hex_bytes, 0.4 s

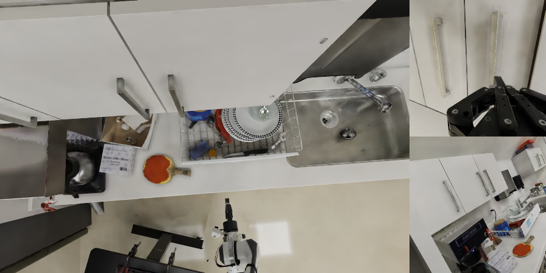R 132 1259 -153, -7 42 90, -2 -91 42, 0. Camera 1167, 1 99 16, 100 -1 0

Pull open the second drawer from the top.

82A6D98948647F87F0917
